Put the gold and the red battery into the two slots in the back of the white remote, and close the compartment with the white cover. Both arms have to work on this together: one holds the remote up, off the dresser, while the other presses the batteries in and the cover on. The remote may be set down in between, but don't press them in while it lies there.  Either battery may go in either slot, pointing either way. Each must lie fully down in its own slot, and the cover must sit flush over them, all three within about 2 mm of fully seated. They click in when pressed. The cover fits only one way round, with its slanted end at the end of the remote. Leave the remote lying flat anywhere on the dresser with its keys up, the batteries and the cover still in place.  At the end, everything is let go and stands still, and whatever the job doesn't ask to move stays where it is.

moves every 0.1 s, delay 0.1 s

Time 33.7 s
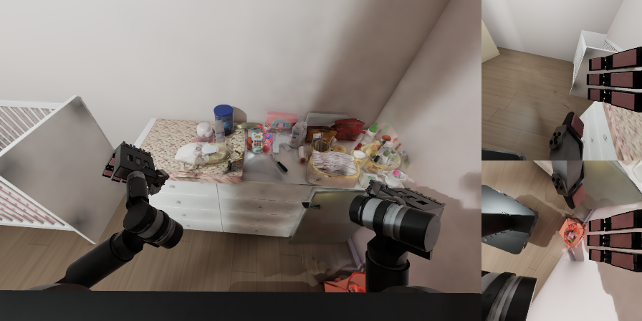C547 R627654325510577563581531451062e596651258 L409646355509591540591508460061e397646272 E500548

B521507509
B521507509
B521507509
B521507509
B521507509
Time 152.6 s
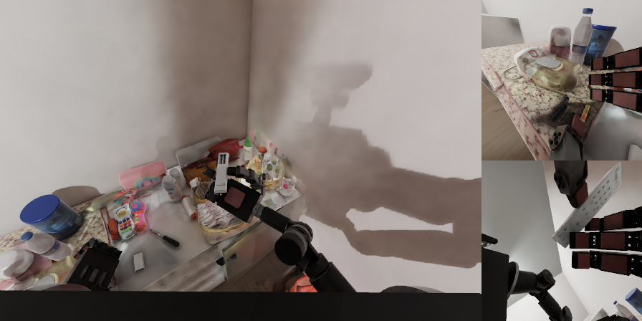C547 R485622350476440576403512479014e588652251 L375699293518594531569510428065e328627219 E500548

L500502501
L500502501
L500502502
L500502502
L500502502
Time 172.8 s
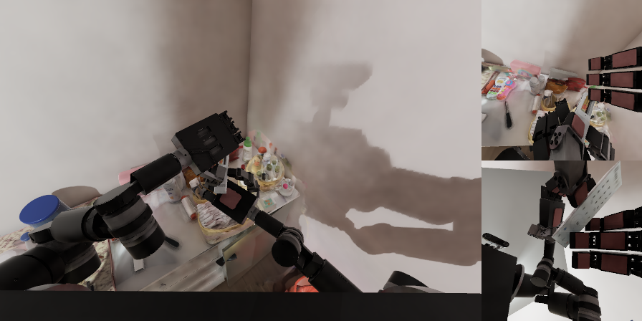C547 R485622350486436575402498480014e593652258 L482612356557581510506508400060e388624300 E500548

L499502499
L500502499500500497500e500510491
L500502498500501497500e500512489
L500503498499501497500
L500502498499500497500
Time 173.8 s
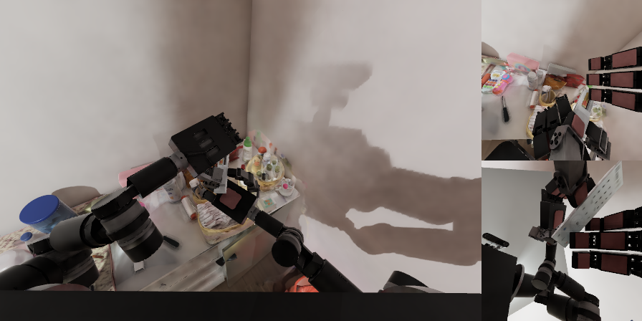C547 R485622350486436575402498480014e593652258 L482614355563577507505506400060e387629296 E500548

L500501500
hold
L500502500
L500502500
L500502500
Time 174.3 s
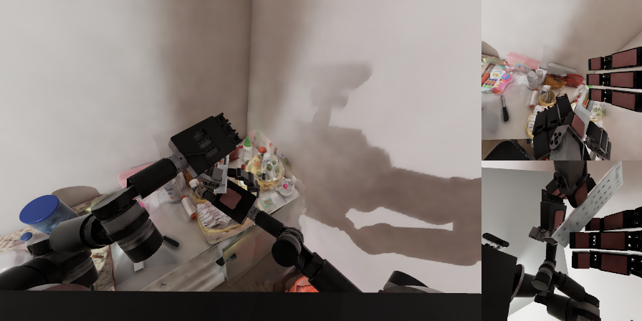C547 R485622350486436575402498480014e593652258 L482614355563577507505506400060e387630295 E500548

L501502500
L500494500
L499485499
L493484506
L488486512
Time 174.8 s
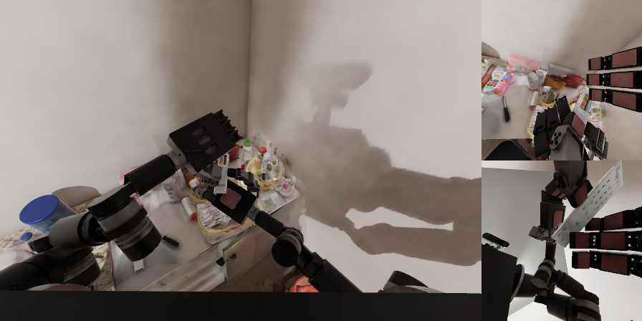C547 R485622350486436575402498480014e593652258 L481611355563577507505505400059e388628297 E500548

L492493508e496498502
L498499502e501503497
hold
hold
hold
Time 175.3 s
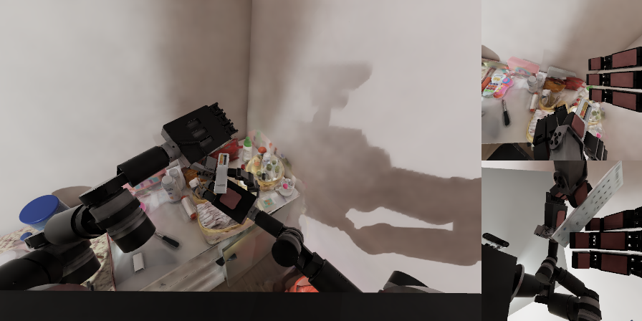C547 R485622350486436575402498480014e593652258 L479608357563577507505506400059e386626299 E500548

L502502499
L504504497499500501500
L504505496498499502500
L504503497
L504503498
L503504498499500501500
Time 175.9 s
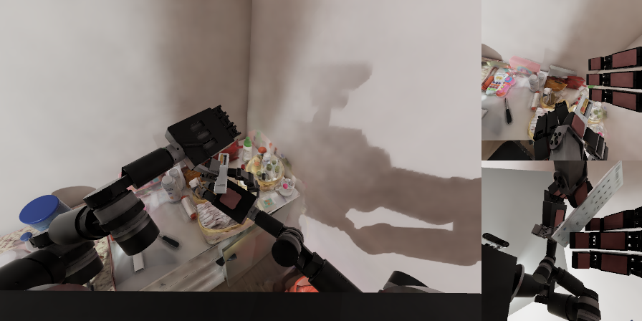C547 R485622350486436575402498480014e593652258 L480610356562578507506504400059e389626299 E500548

L503503498
L503502498500500501500
L502503498
L502502498499500501500
L502502498e508503497
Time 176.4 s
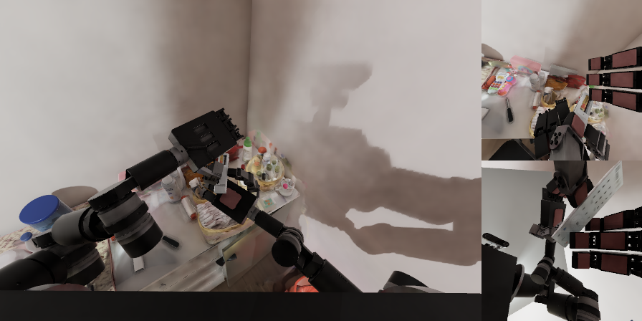C547 R485622350486436575402498480014e593652258 L481611355561579506506503400059e390626299 E500548

L502501499e507504496
L502502499
L502502499500500501500
L502502499
L501502499
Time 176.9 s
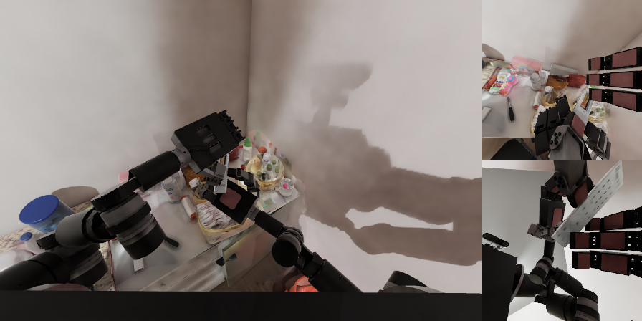C547 R485622350486436575402498480014e593652258 L482612355560580506506502400059e392627298 E500548

L500503499
L500503500
L500503500
L500503500
L500502500
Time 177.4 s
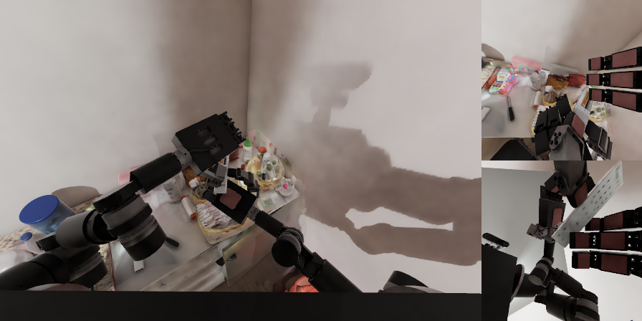C547 R485622350486436575402498480014e593652258 L483613354559580506506503400059e392628297 E500548

L500502500e504504496
Le505503496
hold
hold
hold
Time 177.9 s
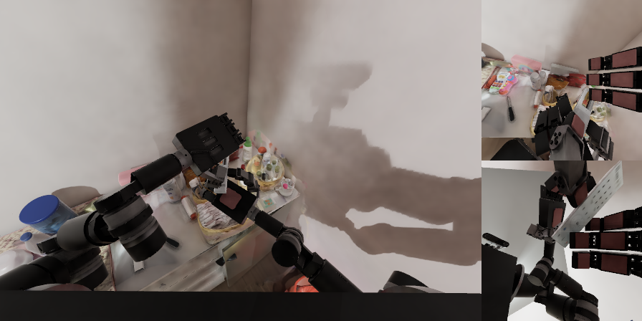C547 R485622350486436575402498480014e593652258 L483614354559580505506502400059e393629296 E500548

hold
hold
L500501499499499500500
L499502499
L499502499
L499502499
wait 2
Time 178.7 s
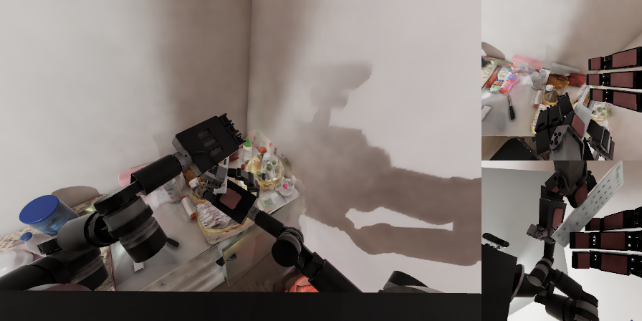C547 R485622350486436575402498480014e593652258 L483614354560580505506502400060e393629296 E500548

hold
hold
L499501500
L499502500
L500502500
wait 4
L499502500
L499503499
hold
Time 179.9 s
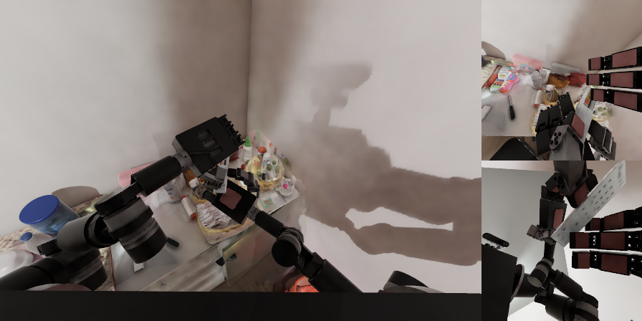C547 R485622350486436575402498480014e593652258 L482615354560580505507502400060e393630295 E500548

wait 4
L502499500
L504497501
L503493501
L501490501
L501493501495500496500
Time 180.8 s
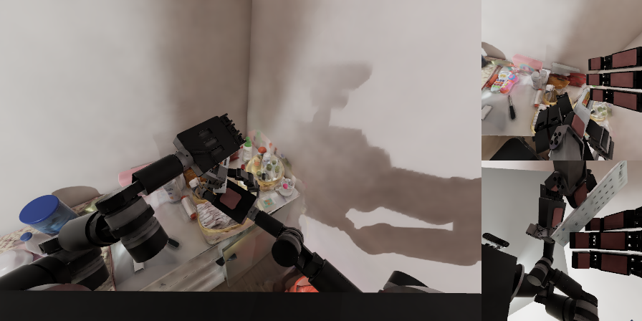C547 R485622350486436575402498480014e593652258 L483614354559580505507501400060e394629296 E500548

L501497500490499491500
L499498500489499490500
L499499500488499490500
L499499501488498490500
L499498501489499490500
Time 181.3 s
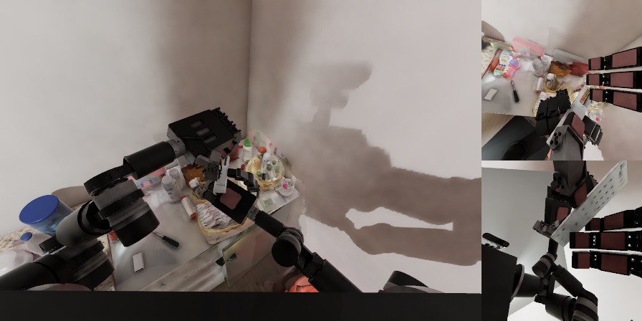C547 R485622350486436575402498480014e593652258 L483612354572569492507481402060e394628297 E500548

L499498501489499490500
L499499501489498491500
L499499501489499490500
L499499501488499490500
L499501501493499495500e494499502
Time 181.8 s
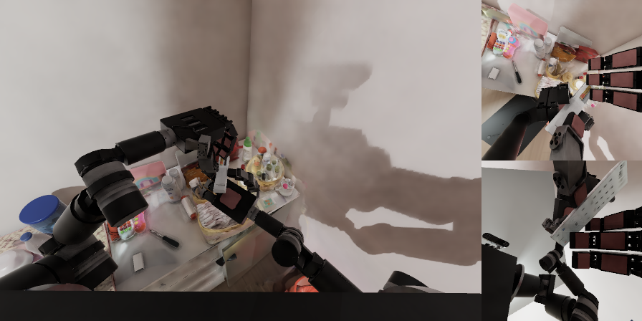C547 R485622350486436575402498480014e593652258 L483611354583552481504461408060e394629296 E500548

L500502500e493499502
L499503500
L500502500
L500502500
L500503500
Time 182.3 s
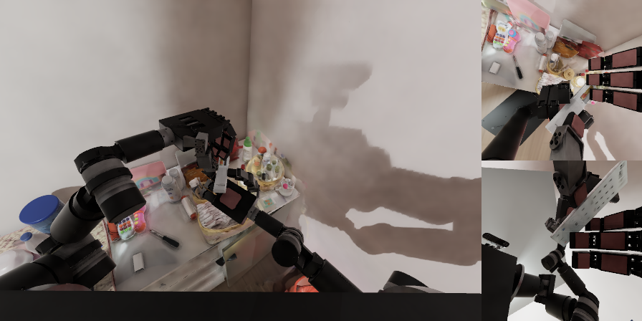C547 R485622350486436575402498480014e593652258 L483612354585547479503455411060e392629296 E500548

hold
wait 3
L499500499
L499500498
L499501498
L498501498
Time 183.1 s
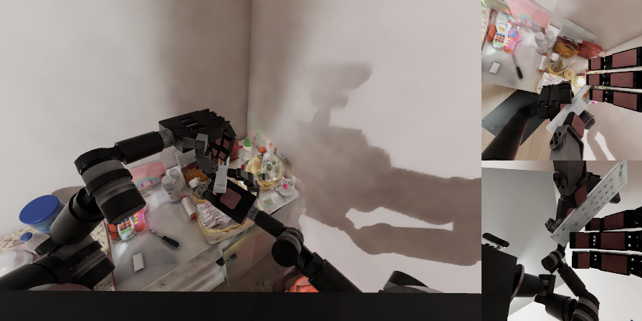C547 R485622350486436575402498480014e593652258 L482613354585547479503455411060e392630295 E500548

hold
L500501499
L500502500
L499502500
hold
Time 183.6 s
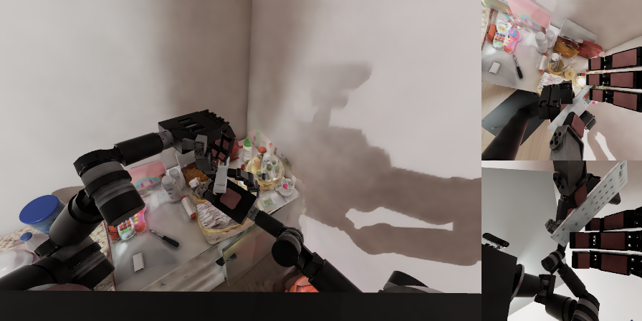C547 R485622350486436575402498480014e593652258 L482613354586547479502455411059e392631295 E500548

hold
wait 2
L500502499500499499500
L501503499
L501503499
hold
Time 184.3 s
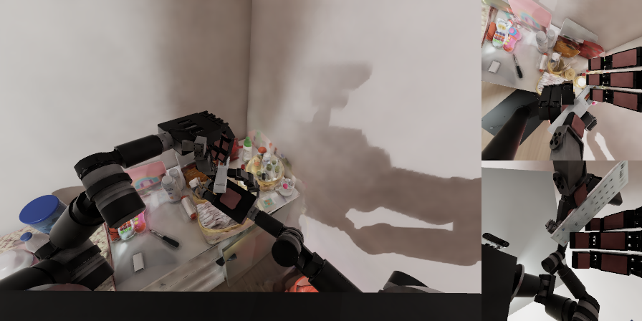C547 R485622350486436575402498480014e593652258 L482614353586547480503455411059e392632294 E500548

hold
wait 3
L500496501
L500491501
L494484510
L489480519
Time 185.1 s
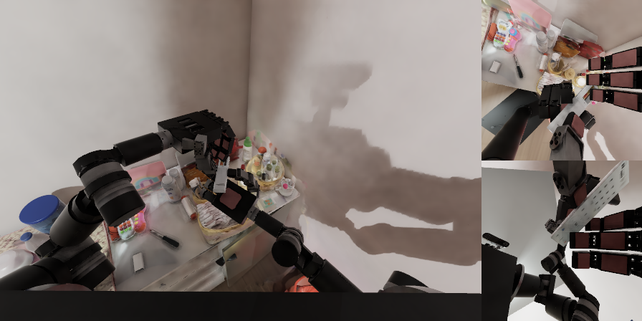C547 R485622350486436575402498480014e593652258 L482612354586547479503455411059e392630295 E500548

L493487513
L498496503
hold
hold
L497487500
L494474500
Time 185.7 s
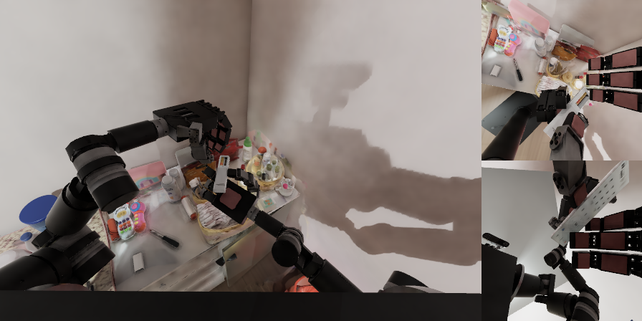C547 R485622350486436575402498480014e593652258 L479607358586547479503455411059e390626300 E500548

L494481501
L495493501
L495497501
L495497501
L496498500
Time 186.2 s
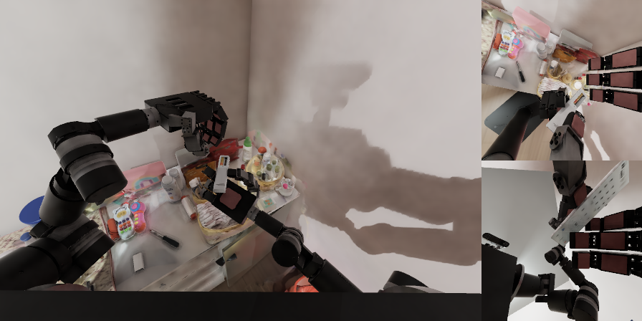C547 R485622350486436575402498480014e593652258 L476600358586547479503455411059e389621304 E500548

L497498500
L497498500
L496498500
L497498501
L498499501
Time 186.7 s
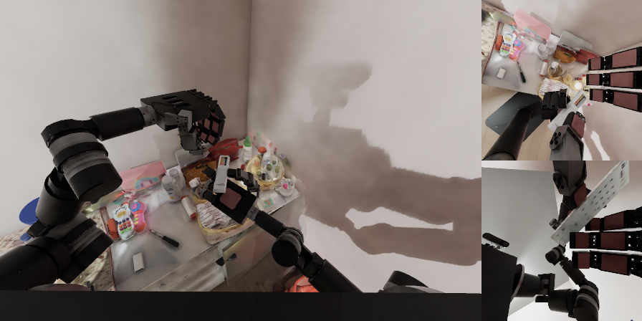C547 R485622350486436575402498480014e593652258 L474599358586547479503455411059e388621304 E500548

L498499500
L497499500
L497499500
L498499500
L498499500
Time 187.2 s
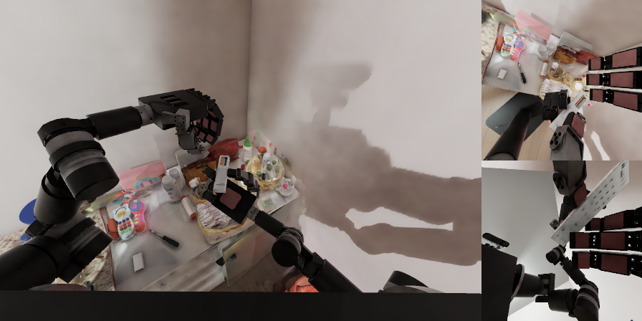C547 R485622350486436575402498480014e593652258 L473599358586547479503455411059e387620305 E500548

L498499501
L498498501
L498498500
L498499500
L498499500
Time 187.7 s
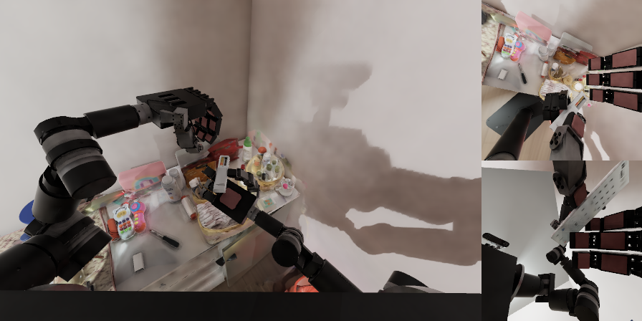C547 R485622350486436575402498480014e593652258 L472598358586547479503455411059e387620305 E500548

hold
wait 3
L498503502e499502499
L493509506499496500500e499506495
L486518511497492501500e500510492
L479528515496490502500e499515487
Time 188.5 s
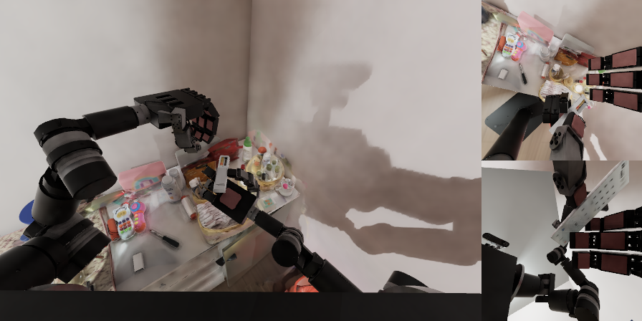C547 R485622350486436575402498480014e593652258 L469600360587547483507454411059e386622303 E500548

L473536517495487503500e499520482
L466545516495484504500e499523478
L459552514494482505500e497526473
L452559510493480507500e498526469
L447563503493479508500e498527465
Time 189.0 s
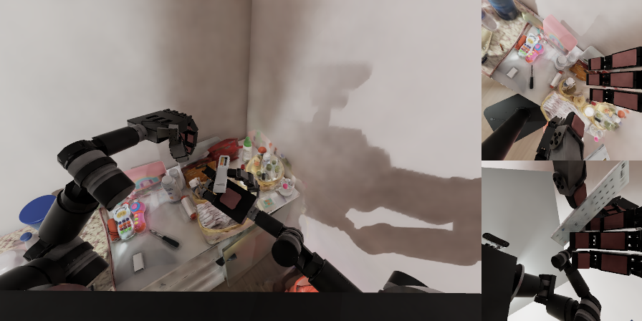C547 R485622350486436575402498480014e593652258 L450624369585553504536448423059e385633291 E500548

L442566495493478510500e497527461
L439567487493478512500e497525458
L437565477493479513500e497523455
L435561468493479514500e497521453
L436556460493480515500e498518452
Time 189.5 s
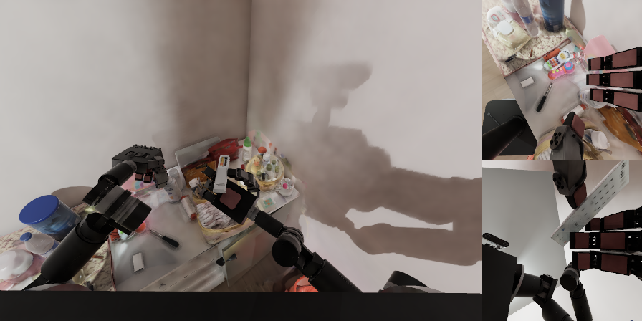C547 R485622350486436575402498480014e593652258 L416659363563572529575453453059e384646269 E500548

L439549454494482517500e498515451
L443541450495484518500e497512451
L448533447496486517500e497509452
L453525447496488517500e497505454
L459518449496490517500e498503458
